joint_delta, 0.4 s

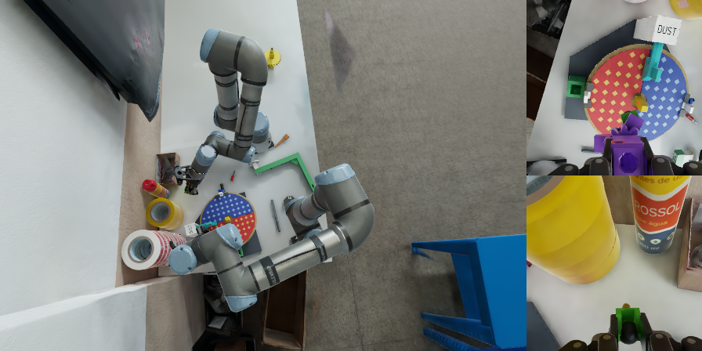R joints -43 -82 -149 -13 71 52, 426 -173 101, 52 8 -85, -12 -98 -16, 22. L joints -91 -81 -94 -106 81 -3, 368 127 352, -18 -15 -97, 5 -99 14, 27. Camera 219 244 1429, -11 -24 -96, -91 42 0

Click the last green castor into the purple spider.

R486570486485568483479 L514488486468455506473
